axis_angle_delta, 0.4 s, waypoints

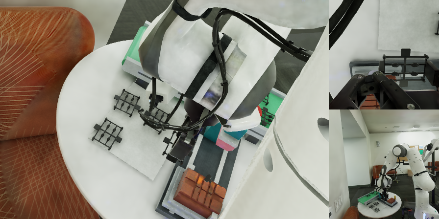R 378 -250 84, 0 -4 -100, 77 -64 3, 62. Camera 0 197 702, 52 -50 -69, -30 -86 40

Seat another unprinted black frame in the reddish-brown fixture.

position: -6.9 -2.0 1.6; rotation: 1.00 0.01 0.06 2.3; gripper: 2.1
